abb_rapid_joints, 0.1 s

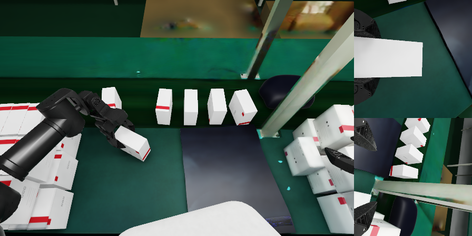R joints 4 -34 -47 -141 22 81 96, 372 -452 340, 76 28 -59, 36 -93 1, 92. L joints -62 50 -69 -76 5 -6 -83, 467 226 114, -20 -37 -91, -88 47 0, 59. Camera 152 17 856, 50 0 -87, 1 -100 0
T_ROB_R: MoveAbsJ [4.4,-34.5,-46.5,-141.2,22.1,81.4,95.6], vmax, fine, tool0;
T_ROB_R: g_MoveTo 92.4;
T_ROB_L: MoveAbsJ [-62.1,50.3,-68.7,-76.1,4.5,-6.0,-83.0], vmax, fine, tool0;
T_ROB_L: g_MoveTo 59.0;

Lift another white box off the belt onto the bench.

T_ROB_L: MoveAbsJ [-61.3,49.1,-68.9,-73.8,3.8,-7.6,-82.0], vmax, fine, tool0;
T_ROB_L: g_MoveTo 49.3;
